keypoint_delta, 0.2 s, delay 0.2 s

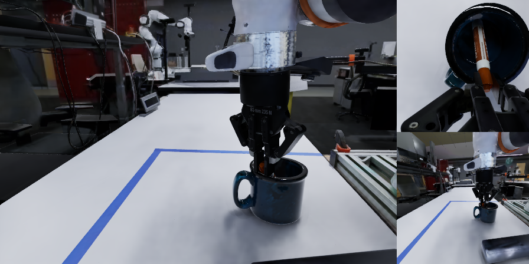R 111 187 404, 6 100 6, 64 0 -77, 19. Camera 293, -1 29 96, 100 2 0

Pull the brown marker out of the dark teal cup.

R494472497511500486488500514
